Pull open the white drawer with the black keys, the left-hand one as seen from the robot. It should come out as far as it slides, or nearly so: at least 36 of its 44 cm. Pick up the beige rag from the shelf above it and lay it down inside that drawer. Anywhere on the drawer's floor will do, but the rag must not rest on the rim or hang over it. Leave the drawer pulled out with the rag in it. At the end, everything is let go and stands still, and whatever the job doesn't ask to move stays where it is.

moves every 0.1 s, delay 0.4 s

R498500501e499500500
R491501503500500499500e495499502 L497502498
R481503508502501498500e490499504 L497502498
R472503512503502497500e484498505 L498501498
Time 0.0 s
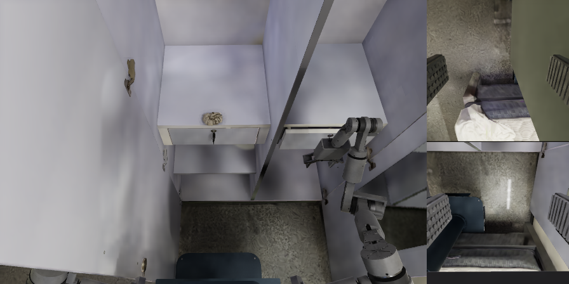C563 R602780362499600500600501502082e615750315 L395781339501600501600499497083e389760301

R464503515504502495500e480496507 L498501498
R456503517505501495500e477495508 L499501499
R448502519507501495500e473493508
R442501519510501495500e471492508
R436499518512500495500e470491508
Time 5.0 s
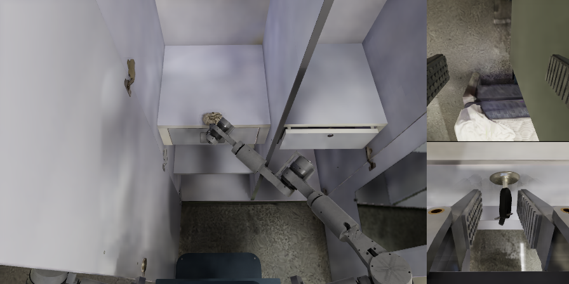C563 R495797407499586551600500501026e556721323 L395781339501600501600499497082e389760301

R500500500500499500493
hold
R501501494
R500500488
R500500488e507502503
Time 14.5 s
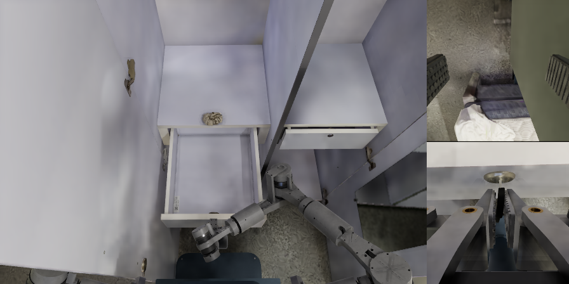C563 R497797304501591541600500499007e552725317 L395781339501600501600499497082e389760301

R500500497
R499500498
hold
hold
hold
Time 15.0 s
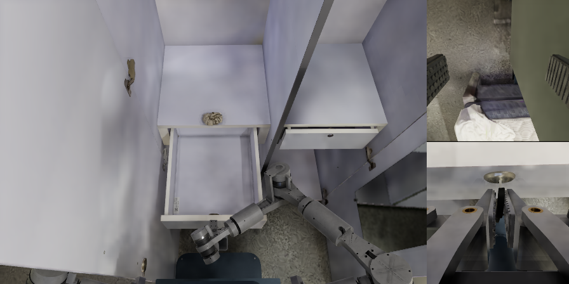C563 R497797303501591541600500499007e551724317 L395781339501600501600499497082e389760301

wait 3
R499501498499500500540
R500500498499500500540
R500500498499501501540
R501500499500501501540
R500490497500501500534
R500481494500501500524
R500471498501500501510
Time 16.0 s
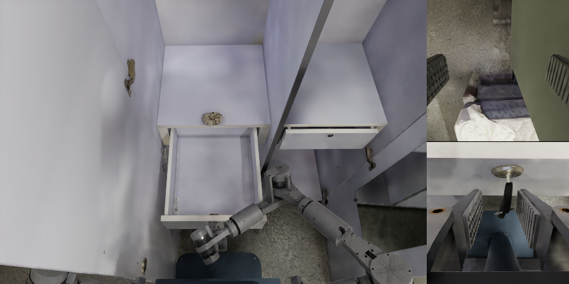C563 R496798302499592540600500502039e550723317 L395781339501600501600499497082e389760301

R501464500
R503460508
R505458515
R506461517
R505466516
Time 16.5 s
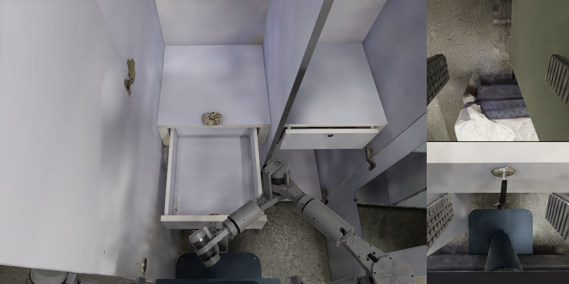C563 R496787299499592539600500501079e548714320 L395781339501600501600499497082e389760301

R502481509
R500495502e501489503
Re500492502
hold
hold
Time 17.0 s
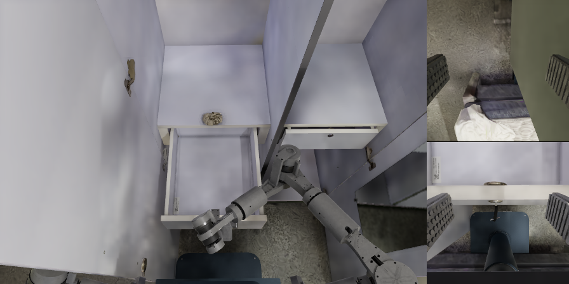C563 R499770306499592539600501501079e549705324 L395781339501600501600499497082e389760301

hold
R496500502499502501500e501500501
R483499508496507505500e503502502
R467497518493513510500e507504504
R456493533491519515500e510505506
R450490550490524519500e514507507
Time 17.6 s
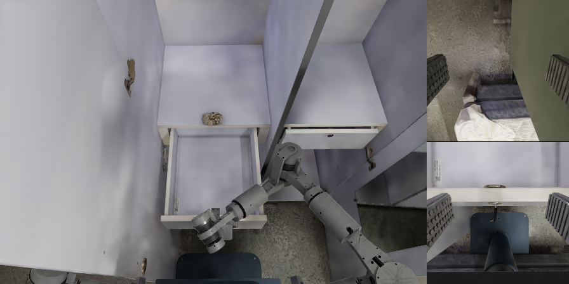C563 R499769306499592539600501500079e550702325 L395781339501600501600499497082e389760301

R451487570489528521500e516508507
R459487588489531521500e517509508
R475490604490534521500e518509508
R494495615491535520500e520509508
R515502615493533518500e520509507
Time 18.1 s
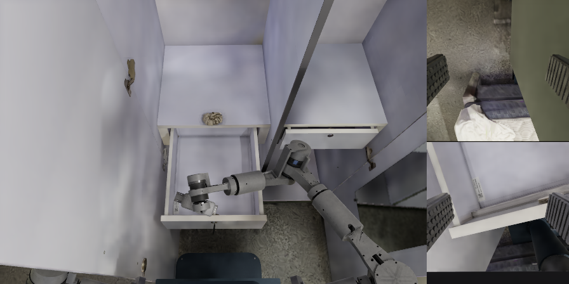C563 R477765324485595527591524467079e554705328 L395781339501600501600499497082e389760301

R534512612493532515500e521509507
R547520599494529512500e519508506
R551524581495526510500e517507505
R548524561496521507500e514505504
R540521542497515505500e510503503
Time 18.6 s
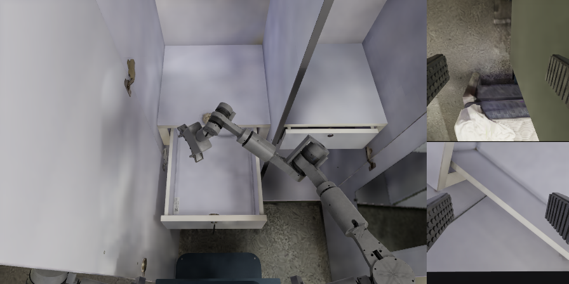C563 R471762382466590528542542419079e564709331 L395781339501600501600499497082e389760301

R524513523498509503500e506502502
R509505508499503501500e501499501
hold
hold
hold
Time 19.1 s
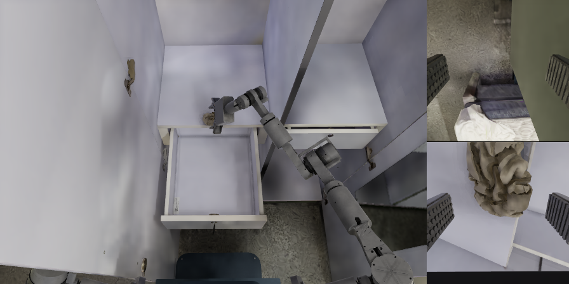C563 R495775417466587535501538407079e571712334 L395781339501600501600499497082e389760301

hold
R499506503501498498500e495498499
R496522506505492493500e485497496
R493533504507487490500e479497493
R494528500505489492500e482497494
R497512498501496497500e491498497
R499502499
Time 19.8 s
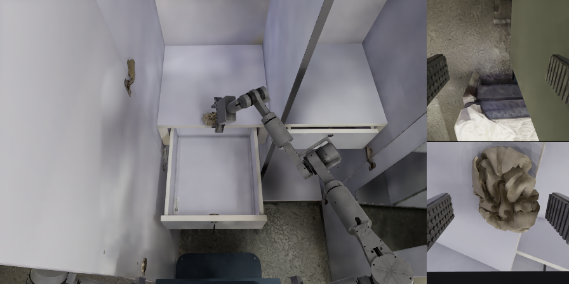C563 R495777419467587536505540408079e570712333 L395781339501600501600499497082e389760301

hold
hold
hold
R500500499500500500495
R501499498500500500495
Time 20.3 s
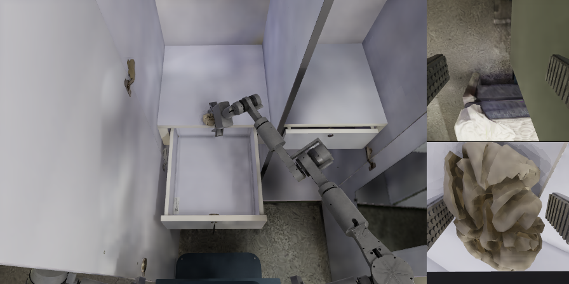C563 R493786419470588537519544412079e565711332 L395781339501600501600499497082e389760301

R501499498500500500495
R502500498500500499494
R502500498500500500494
R502500498500500500495
R502500499500500500494
R501500498500500500494
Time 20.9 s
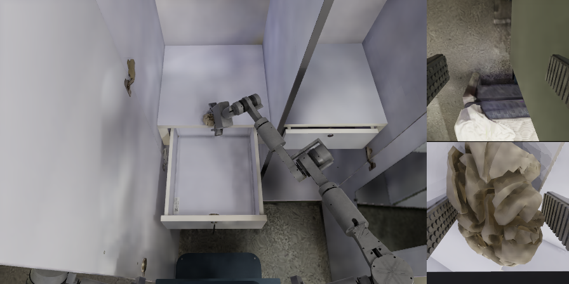C563 R493785419470588537519544412073e565712332 L395781339501600501600499497082e389760301

R501500498500500500495
R501500498500500500494
R502500498500500500494
R501499499500500500495
R500499500500500500494
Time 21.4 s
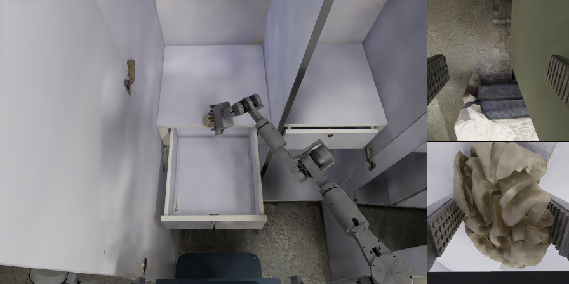C563 R494785418470588538519544412060e567714332 L395781339501600501600499497082e389760301

R500498500500500500494
R501498500500500500495
R500498500500500500495e504495503
R500498500500501500507e503495503
R502498501
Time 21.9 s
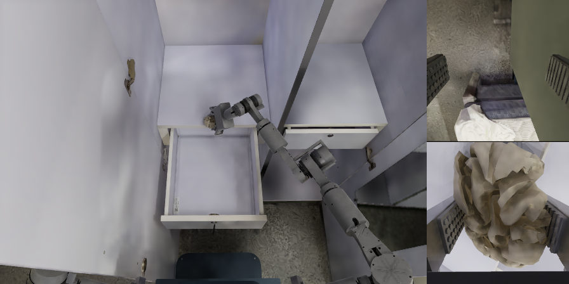C563 R494784417470588537520544412053e568715332 L395781339501600501600499497082e389760301

hold
hold
hold
R501492497
R502484495
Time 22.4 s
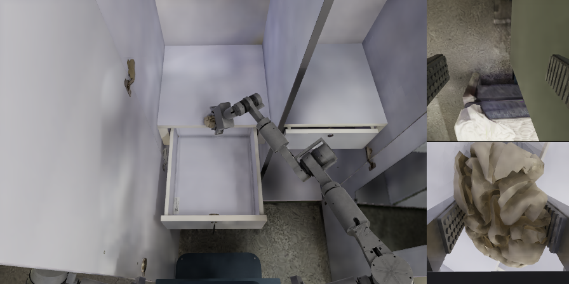C563 R494784417471588537519544412053e569713332 L395781339501600501600499497082e389760301

R502476487
R501472479
R499474476
R498477475
R499487486
R500497497
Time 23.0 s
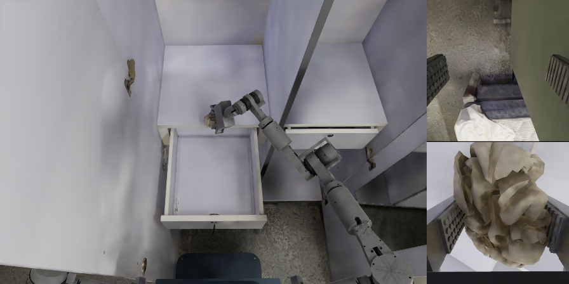C563 R495774412471588538518544412053e573714333 L395781339501600501600499497082e389760301

hold
hold
hold
hold
R495541470492500498500e495518492
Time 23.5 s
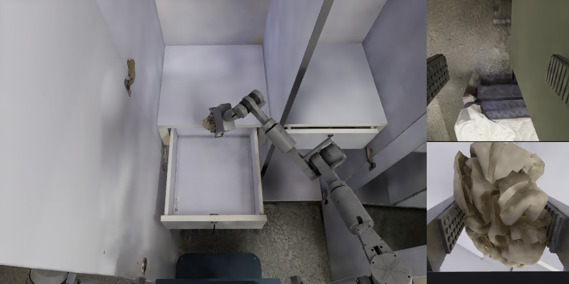C563 R494768405470588537519544412053e576718332 L395781339501600501600499497082e389760301

R483623394474500494500e483556469
R487597413479499496500e487544474
R486598383476499495500e486549464
R490564418484500497500e489533474
R493552423485498497500e491529474
R495523461493500499500e494513487
R498511481497500499500
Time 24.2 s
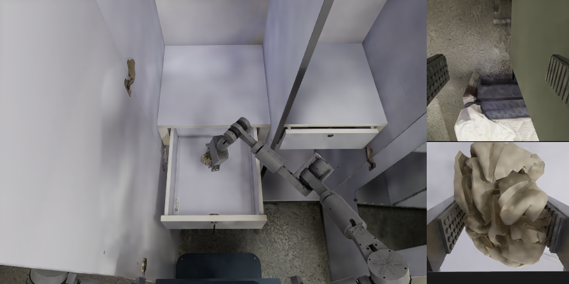C563 R490805372476596512520517404053e572731325 L395781339501600501600499497082e389760301

hold
hold
hold
hold
R500500500500500500528
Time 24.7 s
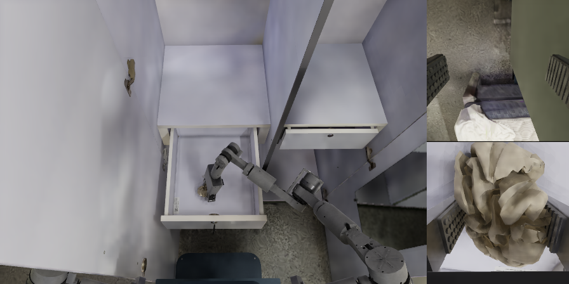C563 R488823347480598496521500402053e569742316 L395781339501600501600499497082e389760301

R500499501500500500528
R500499500500500500522
R500499500500500500506
Re503493507
Re504492508
